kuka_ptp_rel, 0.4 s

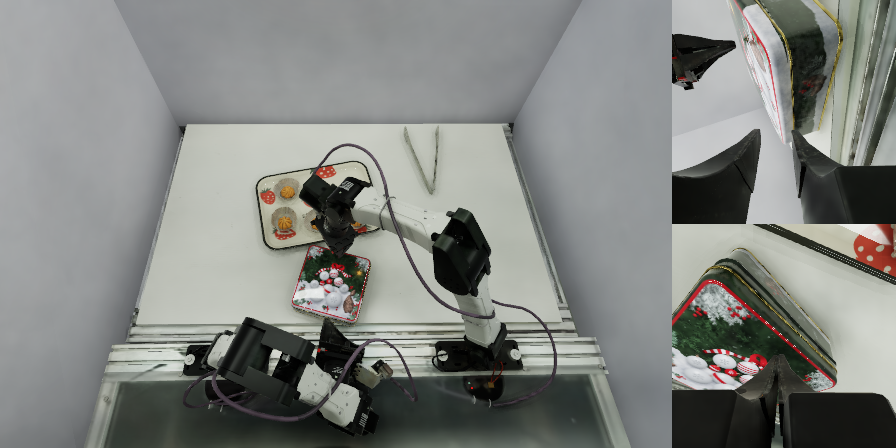R joints 52 120 103 -63 1 21, 246 33 92, 12 13 -98, 53 -85 -5, 0. L joints -113 117 59 -68 -67 -34, 58 61 72, 94 -14 -31, -29 14 -95, 24. Camera -169 45 952, 50 -1 -86, -1 -100 0

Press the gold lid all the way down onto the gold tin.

R: PTP_REL {A1 -0.02, A2 0.70, A3 -2.38, A4 2.94, A5 0.01, A6 -0.06}
L: PTP_REL {A1 0.00, A2 0.11, A3 0.13, A4 -0.07, A5 -0.30, A6 -0.10}
